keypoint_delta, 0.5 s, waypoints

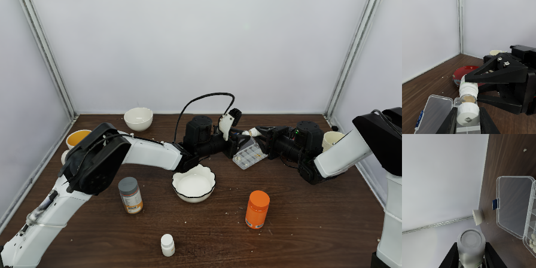R 191 525 650, -57 15 80, -3 98 -20, 28. L 139 522 630, 86 12 49, 50 -2 -87, 24. Camera 648, 0 63 78, 100 0 0

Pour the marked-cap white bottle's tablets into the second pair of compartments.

R478500491487529486489474497 L506500504487501521512499478
